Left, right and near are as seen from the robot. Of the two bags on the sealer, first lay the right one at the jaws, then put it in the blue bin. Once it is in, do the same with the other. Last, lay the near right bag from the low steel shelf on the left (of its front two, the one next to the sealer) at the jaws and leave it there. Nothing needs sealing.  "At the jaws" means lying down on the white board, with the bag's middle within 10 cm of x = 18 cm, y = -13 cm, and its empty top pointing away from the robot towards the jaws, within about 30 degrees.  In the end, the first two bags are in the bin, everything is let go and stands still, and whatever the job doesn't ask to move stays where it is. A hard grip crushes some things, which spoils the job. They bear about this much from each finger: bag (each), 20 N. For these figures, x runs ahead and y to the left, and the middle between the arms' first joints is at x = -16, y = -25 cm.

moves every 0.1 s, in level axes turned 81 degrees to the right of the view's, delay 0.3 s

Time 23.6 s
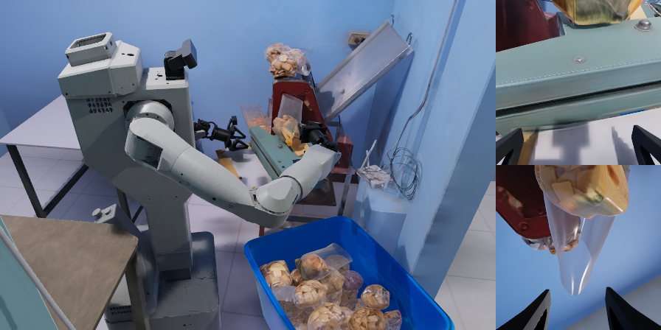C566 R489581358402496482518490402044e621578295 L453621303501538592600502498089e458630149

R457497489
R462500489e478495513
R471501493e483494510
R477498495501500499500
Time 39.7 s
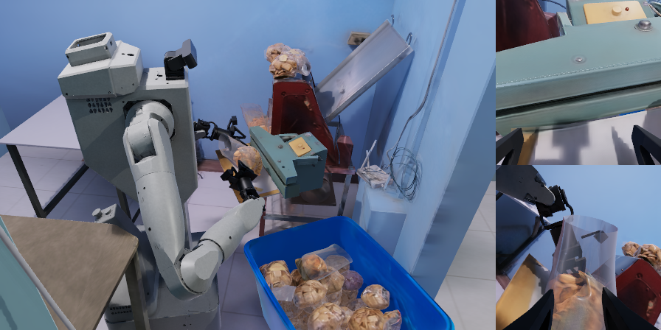C566 R511609284405477480505425566040e652605233 L453621303501538592600502498089e458630149

R495499501
hold
hold
hold
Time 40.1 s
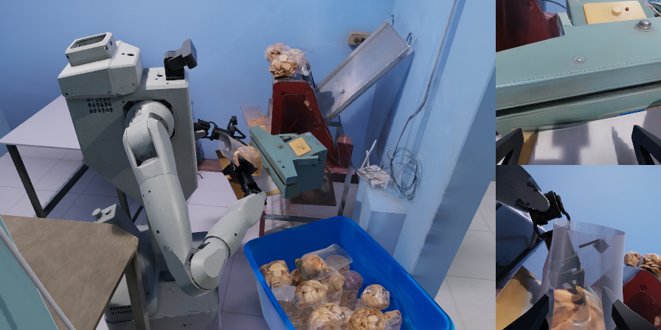C566 R503607284407472476505425566040e645612238 L453621303501538592600502498089e458630149

R500500501500500500468
R500498502500500500467
R500498501500500500481
hold
hold
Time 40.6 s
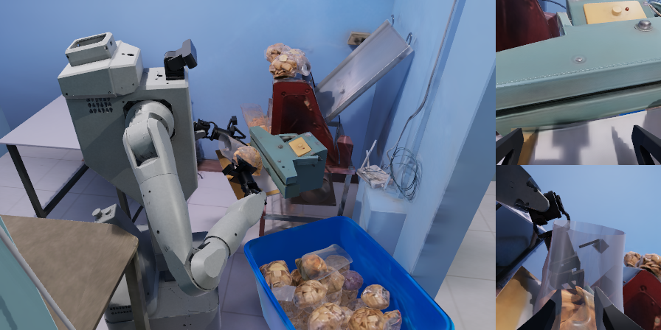C566 R503607284407472476505426567017e645612238 L453621303501538592600502498089e458630149

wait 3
R502492498499501499500
R505484496
R515475488496502499500
R523471483494503498500
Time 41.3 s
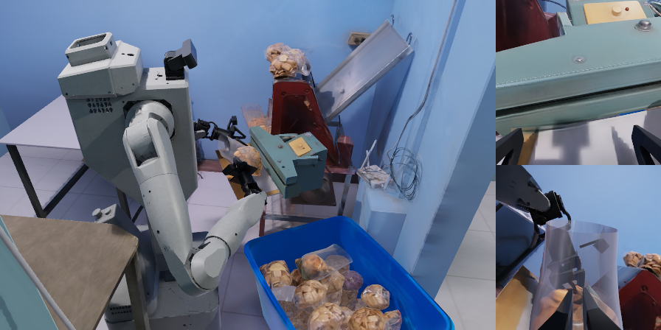C566 R503607284407473476505426567008e646611238 L453621303501538592600502498089e458630149

R536469474489505496500
R543469469485507494500
R551465465475510492500e556402452
R560457461466512491500e558367444
